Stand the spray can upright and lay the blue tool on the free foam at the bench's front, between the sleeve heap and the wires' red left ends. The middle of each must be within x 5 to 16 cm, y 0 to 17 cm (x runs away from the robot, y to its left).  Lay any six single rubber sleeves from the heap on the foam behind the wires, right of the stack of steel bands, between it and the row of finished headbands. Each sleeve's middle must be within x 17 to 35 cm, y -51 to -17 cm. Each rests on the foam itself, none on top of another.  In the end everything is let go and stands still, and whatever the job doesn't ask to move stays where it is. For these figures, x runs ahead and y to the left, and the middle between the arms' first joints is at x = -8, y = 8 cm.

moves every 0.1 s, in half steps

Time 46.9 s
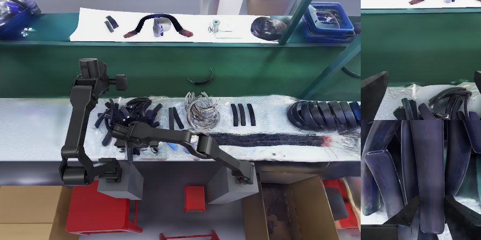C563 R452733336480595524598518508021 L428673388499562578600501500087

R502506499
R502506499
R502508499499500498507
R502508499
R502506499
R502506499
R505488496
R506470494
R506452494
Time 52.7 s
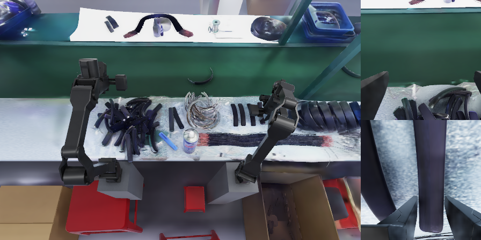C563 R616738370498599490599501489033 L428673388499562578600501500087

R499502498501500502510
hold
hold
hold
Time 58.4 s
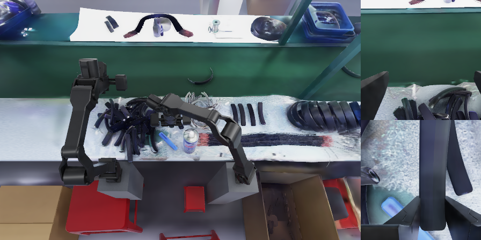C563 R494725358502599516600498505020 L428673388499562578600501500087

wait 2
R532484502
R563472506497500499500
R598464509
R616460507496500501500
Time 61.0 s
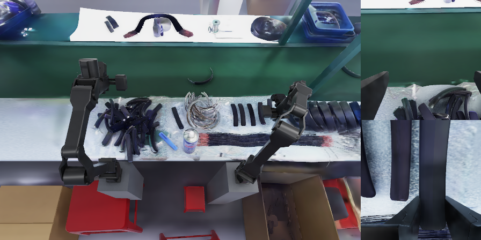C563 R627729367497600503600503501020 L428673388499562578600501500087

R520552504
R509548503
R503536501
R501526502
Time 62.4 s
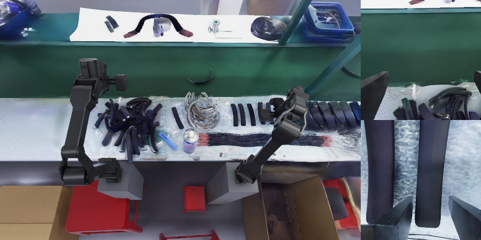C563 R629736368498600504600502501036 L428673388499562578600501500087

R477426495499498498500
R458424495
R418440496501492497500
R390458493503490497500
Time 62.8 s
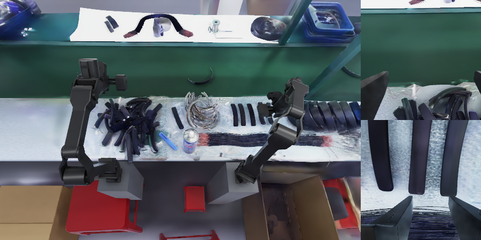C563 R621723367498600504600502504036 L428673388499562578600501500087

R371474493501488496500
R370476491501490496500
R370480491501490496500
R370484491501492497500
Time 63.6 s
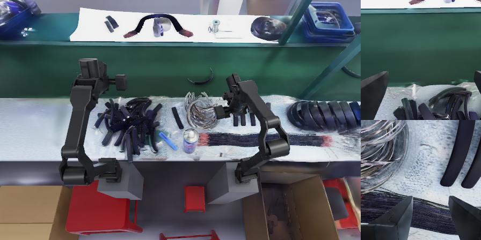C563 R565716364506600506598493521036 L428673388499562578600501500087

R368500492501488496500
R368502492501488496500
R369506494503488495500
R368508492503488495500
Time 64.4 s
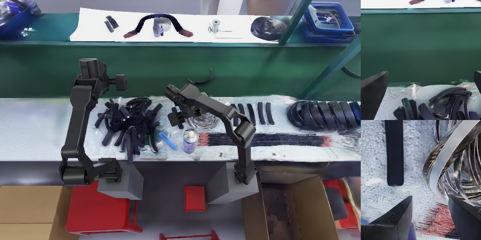C563 R513719361512599510592485536036 L428673388499562578600501500087

R420510495501494497500
R446508497501496497500
R477504499
R494500500
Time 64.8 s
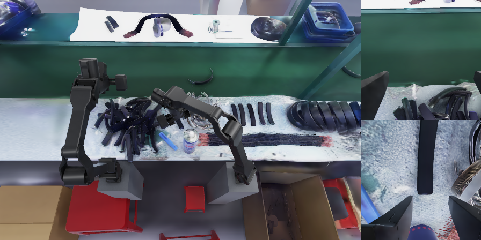C563 R504721360513598512591483539036 L428673388499562578600501500087

hold
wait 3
R501526502500502500500
R503554503
R505564503498502501500
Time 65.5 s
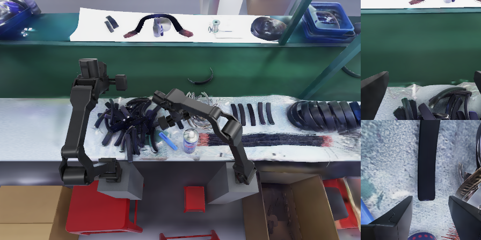C563 R504727361513598511591483538036 L428673388499562578600501500087

R506558504
R506548504
R504544505
R504534505
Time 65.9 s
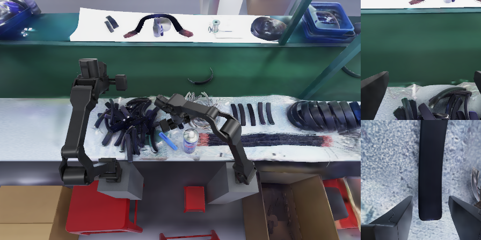C563 R505737362513599511591484537036 L428673388499562578600501500087

R503528503
R503516501500502500481
R502506499500502500481
R500502500500500500492
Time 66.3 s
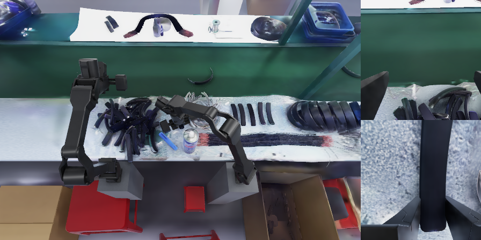C563 R506739362513599511591484537021 L428673388499562578600501500087

hold
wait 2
R499482498500500500507
R499464496
R497446497
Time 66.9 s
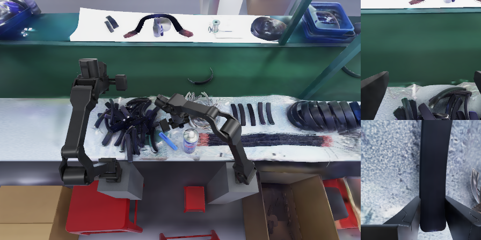C563 R505735362513599511591484537021 L428673388499562578600501500087

R499444496
R497448497
R497452497
R499472498
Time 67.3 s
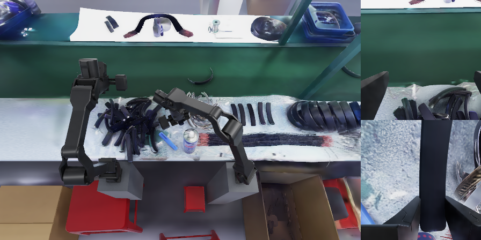C563 R505726361513599511591484537021 L428673388499562578600501500087

R500490500
hold
hold
R523480501500502500500
R547456503501504502500
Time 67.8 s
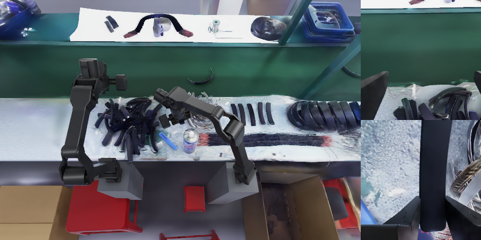C563 R506723361512599511592484537021 L428673388499562578600501500087

R588448504501506502500
R611452505499506503500
R629468507499506503500
R633478508
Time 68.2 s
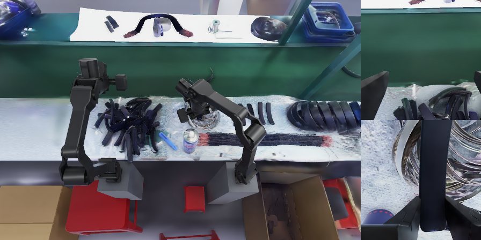C563 R527713362511599510594486532021 L428673388499562578600501500087

R635490505499508504500
R633496506500514506500
R635504505500516506500
R635508507500514506500
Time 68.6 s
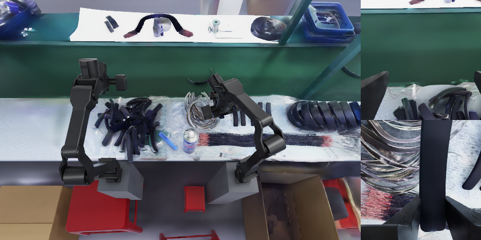C563 R553712363508599508597490524021 L428673388499562578600501500087

R635512507500510506500
R633516508499510504500
R633520506499510504500
R633520506499510504500
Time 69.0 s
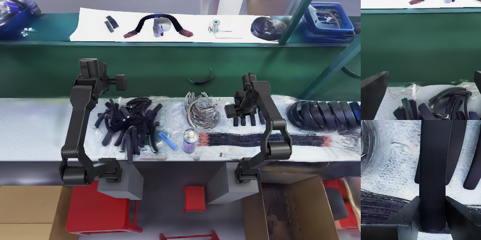C563 R584716365504600507599495516021 L428673388499562578600501500087

R633520506499508504500
R633520506499508504500
R633522508501508504500
R633520508501508504500
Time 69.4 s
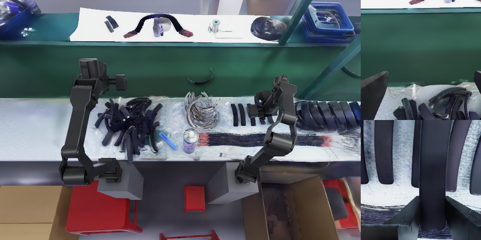C563 R607720366501600507599498511021 L428673388499562578600501500087

R630520509499508504500
R627518508499508504500
R606522507501508504500
R583528503501508502500
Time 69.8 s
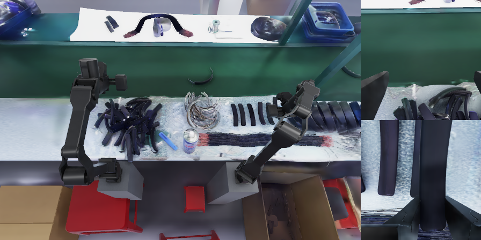C563 R633725368498600507600502504021 L428673388499562578600501500087

R554540505
R544550504
R524552502
R511550501
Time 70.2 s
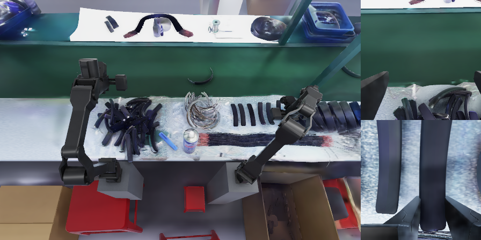C563 R640734368498600507600502503021 L428673388499562578600501500087

R503540501
R501528502
R500514500501500502516
R500506500501500502517
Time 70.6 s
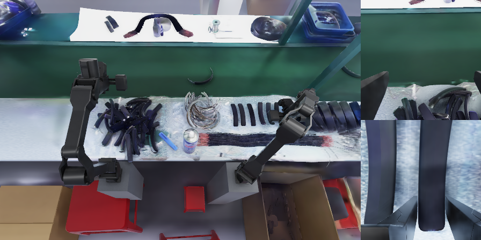C563 R640739368497600507600503503033 L428673388499562578600501500087

R500500500500500500510
hold
hold
hold
R499472498
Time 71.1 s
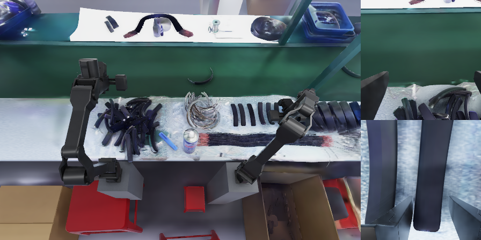C563 R640739368497600508600503503035 L428673388499562578600501500087

R499444496
R485420499
R471412501
R444410510519500500540
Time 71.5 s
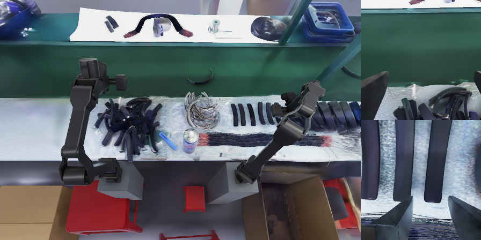C563 R636723368497600509600502503043 L428673388499562578600501500087

R423412515536500501540
R407414519543502502536
R401414519539502502514
R399412519536502501500
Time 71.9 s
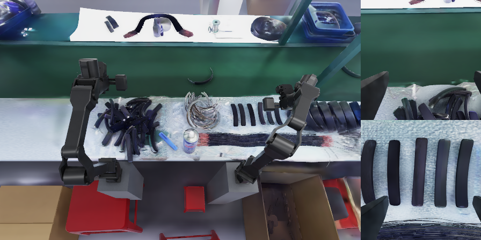C563 R618705372498594535600502502086 L428673388499562578600501500087

R399412519536500501500
R399410519536502501500
R399410519537502502500
R401410519536502501500
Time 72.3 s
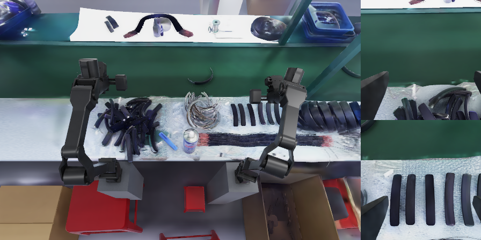C563 R600689376498584555600502501086 L428673388499562578600501500087

R405414517536502501500
R418428515530502501500
R436442511523502501500
R462464506515500499500
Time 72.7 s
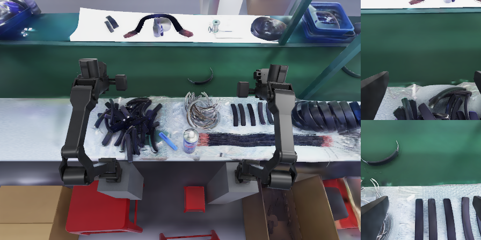C563 R583674380499570572600501500086 L428673388499562578600501500087

R478476503511500501500
R492492503
R496498501
hold
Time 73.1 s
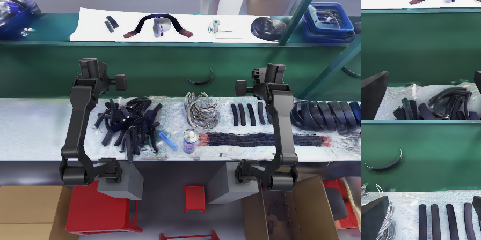C563 R581672380499567574600501501086 L428673388499562578600501500087

hold
hold
hold
hold
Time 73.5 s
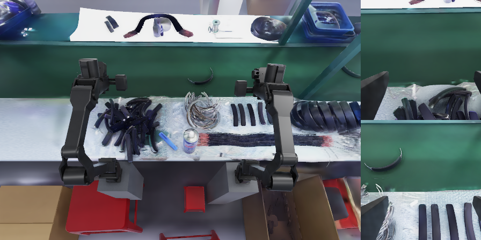C563 R581672380499567574600501501086 L428673388499562578600501500087

hold
hold
hold
hold
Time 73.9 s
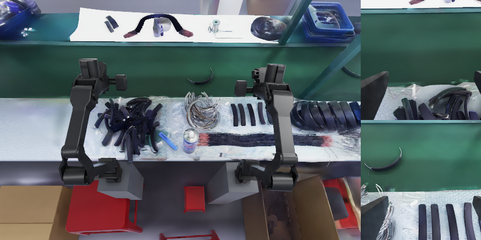C563 R581672380499567574600501501086 L428673388499562578600501500087

hold
hold
hold
hold
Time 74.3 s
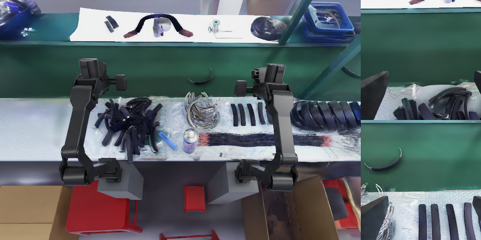C563 R581672380499567574600501501086 L428673388499562578600501500087

done
